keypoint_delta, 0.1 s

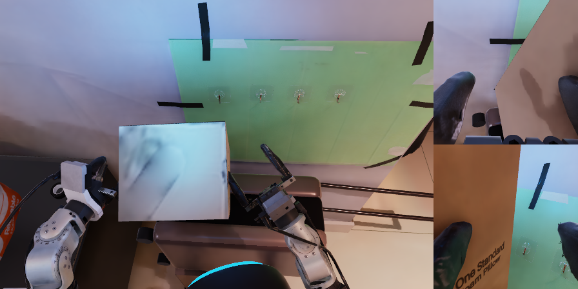R 25 538 311, -56 -41 73, 83 -29 47, 76. L -237 552 320, 35 25 90, 94 -9 -33, 75. Camera 946, -5 83 55, 100 6 0

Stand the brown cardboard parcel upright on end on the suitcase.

R488480513488486473489468478 L521472530538479462547480502
